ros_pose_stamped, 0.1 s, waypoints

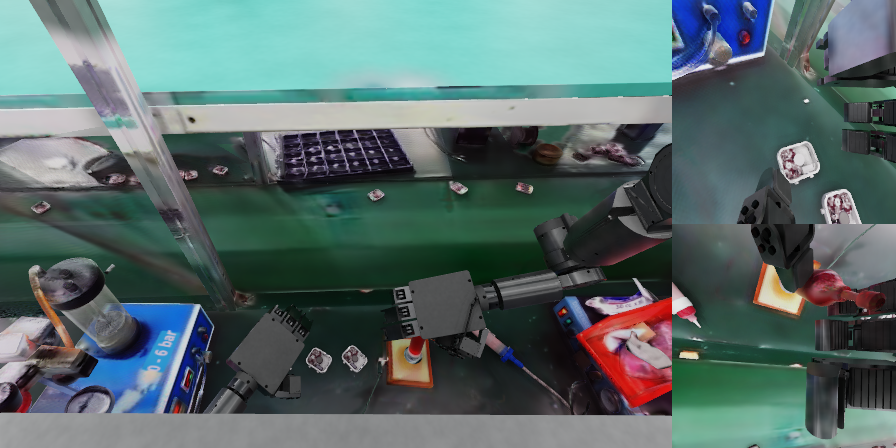R 322 -155 146, 16 -4 -99, -38 -92 -2, 17, tips -59 -74 130, -64 -106 129, -33 -101 107, -6 -90 64. L 307 128 65, 8 22 -97, 99 -9 6, 72, tips -58 71 137, -71 150 129, -49 176 130, -11 105 32. Base. Camera 59 2 755, 66 1 -75, 0 -100 0
right_pose: {position: {x: 0.3218, y: -0.1548, z: 0.1463}, orientation: {x: 0.977, y: -0.194, z: 0.084, w: 0.004}}
right_gripper: {position: 0.0174}
right_thumb: {thumb_x: -0.0591, thumb_y: -0.0737, thumb_z: 0.1304}
right_index: {index_x: -0.0644, index_y: -0.1055, index_z: 0.1291}
right_middle: {middle_x: -0.0328, middle_y: -0.1009, middle_z: 0.1070}
right_ring: {ring_x: -0.0056, ring_y: -0.0901, ring_z: 0.0639}
left_pose: {position: {x: 0.3068, y: 0.1280, z: 0.0650}, orientation: {x: -0.729, y: -0.674, z: -0.107, w: 0.055}}
left_gripper: {position: 0.0719}
left_thumb: {thumb_x: -0.0578, thumb_y: 0.0712, thumb_z: 0.1366}
left_index: {index_x: -0.0714, index_y: 0.1504, index_z: 0.1288}
left_middle: {middle_x: -0.0494, middle_y: 0.1763, middle_z: 0.1300}
left_ring: {ring_x: -0.0111, ring_y: 0.1047, ring_z: 0.0322}
base: {forward: 0.0000, left: 0.0000, turn_left: 0.000}

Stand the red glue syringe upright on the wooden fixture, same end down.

right_pose: {position: {x: 0.3218, y: -0.1568, z: 0.1383}, orientation: {x: 0.977, y: -0.194, z: 0.083, w: 0.004}}
right_gripper: {position: 0.0140}
right_thumb: {thumb_x: -0.0593, thumb_y: -0.0734, thumb_z: 0.1308}
right_index: {index_x: -0.0642, index_y: -0.1050, index_z: 0.1287}
right_middle: {middle_x: -0.0328, middle_y: -0.1005, middle_z: 0.1065}
right_ring: {ring_x: -0.0057, ring_y: -0.0900, ring_z: 0.0638}
left_pose: {position: {x: 0.3069, y: 0.1278, z: 0.0656}, orientation: {x: -0.729, y: -0.673, z: -0.109, w: 0.061}}
left_gripper: {position: 0.0729}
left_thumb: {thumb_x: -0.0576, thumb_y: 0.0724, thumb_z: 0.1358}
left_index: {index_x: -0.0714, index_y: 0.1503, index_z: 0.1288}
left_middle: {middle_x: -0.0488, middle_y: 0.1752, middle_z: 0.1299}
